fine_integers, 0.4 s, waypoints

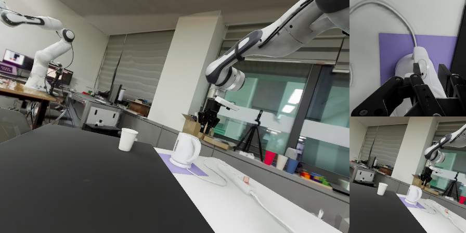R 714 -144 236, 1 1 -100, -1 100 1, 32. Camera 149 347 270, 89 -46 -1, -44 -85 30
71415,-14359,23592,-180,31309,111,3162

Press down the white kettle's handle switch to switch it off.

70633,-14305,28642,-182,31320,20,8777
